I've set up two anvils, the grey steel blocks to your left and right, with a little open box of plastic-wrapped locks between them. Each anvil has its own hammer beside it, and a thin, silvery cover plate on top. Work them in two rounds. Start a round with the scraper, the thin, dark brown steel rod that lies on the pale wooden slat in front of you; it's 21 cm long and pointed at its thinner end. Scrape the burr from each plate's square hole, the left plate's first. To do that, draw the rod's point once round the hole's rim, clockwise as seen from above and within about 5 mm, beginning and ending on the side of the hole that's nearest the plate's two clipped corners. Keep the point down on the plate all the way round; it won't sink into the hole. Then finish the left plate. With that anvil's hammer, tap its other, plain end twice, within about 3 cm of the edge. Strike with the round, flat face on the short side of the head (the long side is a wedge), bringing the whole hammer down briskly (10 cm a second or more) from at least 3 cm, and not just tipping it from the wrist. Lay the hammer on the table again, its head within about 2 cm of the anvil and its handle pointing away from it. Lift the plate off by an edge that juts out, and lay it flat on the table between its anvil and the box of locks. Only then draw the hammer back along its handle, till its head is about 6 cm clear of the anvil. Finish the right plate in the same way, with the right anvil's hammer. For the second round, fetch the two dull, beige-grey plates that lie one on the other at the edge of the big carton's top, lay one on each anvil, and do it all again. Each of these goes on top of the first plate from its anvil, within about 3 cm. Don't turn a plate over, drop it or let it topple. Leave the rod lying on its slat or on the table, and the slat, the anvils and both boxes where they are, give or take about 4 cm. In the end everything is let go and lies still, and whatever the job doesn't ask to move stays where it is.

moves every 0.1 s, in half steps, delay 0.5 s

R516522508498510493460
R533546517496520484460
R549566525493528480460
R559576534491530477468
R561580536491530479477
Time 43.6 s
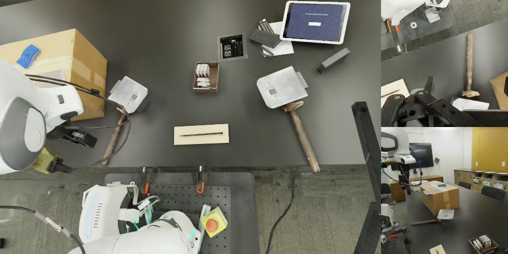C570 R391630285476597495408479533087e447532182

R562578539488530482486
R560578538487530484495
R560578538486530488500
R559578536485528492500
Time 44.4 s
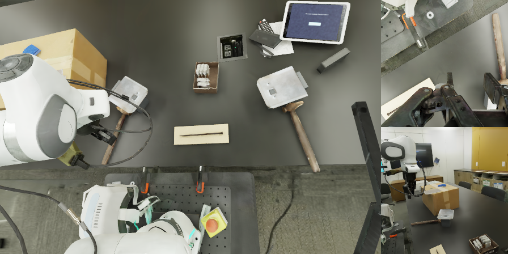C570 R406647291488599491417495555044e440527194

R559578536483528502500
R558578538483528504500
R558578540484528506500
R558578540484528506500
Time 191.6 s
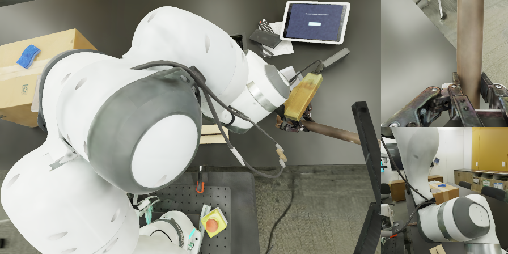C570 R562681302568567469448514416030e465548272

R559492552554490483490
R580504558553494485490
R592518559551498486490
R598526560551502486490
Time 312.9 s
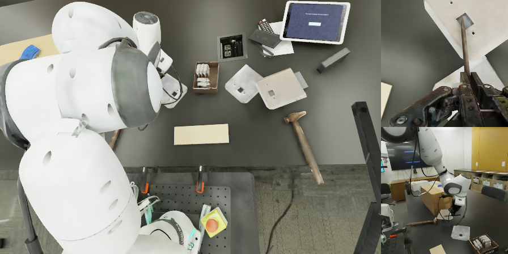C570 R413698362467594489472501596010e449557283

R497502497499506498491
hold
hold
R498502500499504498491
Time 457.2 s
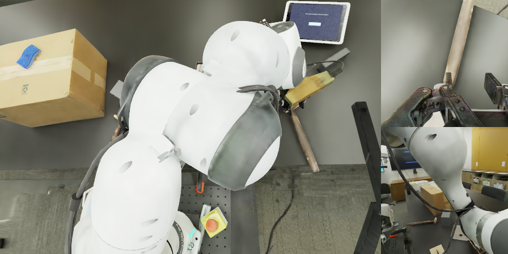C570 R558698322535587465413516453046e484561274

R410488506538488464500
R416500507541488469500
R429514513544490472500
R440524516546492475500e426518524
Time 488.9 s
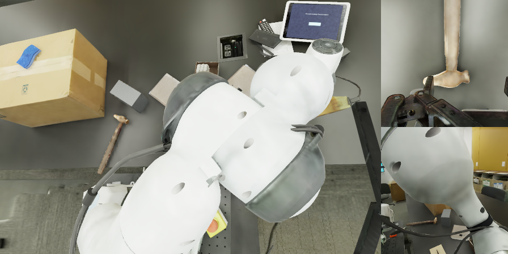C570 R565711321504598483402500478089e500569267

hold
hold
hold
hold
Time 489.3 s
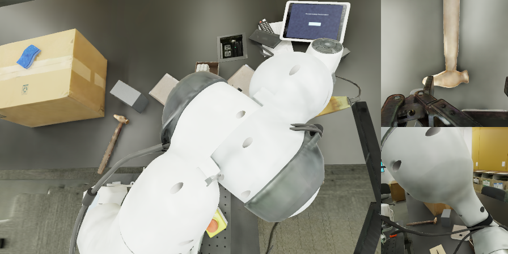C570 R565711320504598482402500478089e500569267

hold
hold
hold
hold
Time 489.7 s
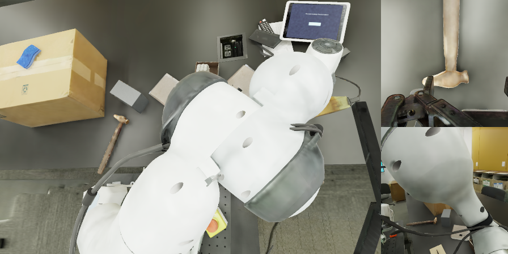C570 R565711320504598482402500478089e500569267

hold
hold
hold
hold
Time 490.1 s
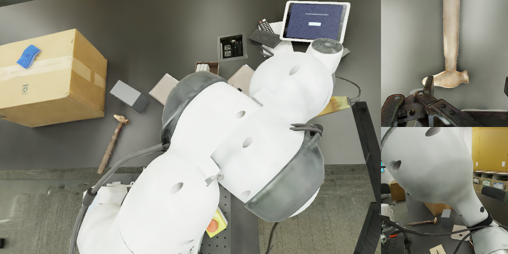C570 R565711320504598482402500478089e500569267

done
